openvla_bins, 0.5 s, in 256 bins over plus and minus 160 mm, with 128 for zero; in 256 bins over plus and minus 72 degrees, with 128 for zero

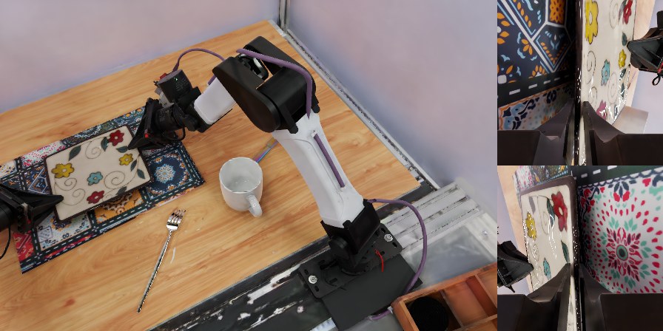R -271 -51 885, -84 20 50, 54 34 77, 10. L -420 74 803, 38 -43 82, 34 -76 -56, 9. Camera 721, -4 -56 -83

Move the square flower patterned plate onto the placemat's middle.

128 136 140 129 128 128 0 126 136 140 128 128 127 0
